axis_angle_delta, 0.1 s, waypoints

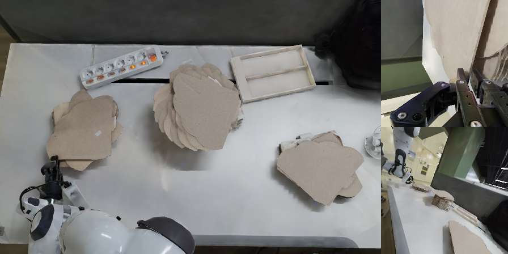R 491 612 81, 90 16 -41, -40 -8 -91, 14. Camera 255 167 1193, 30 0 -95, 0 -100 0

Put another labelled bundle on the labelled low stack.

position: -2.0 -1.3 1.3; rotation: 0.21 -0.97 0.10 1.1; gripper: 1.4
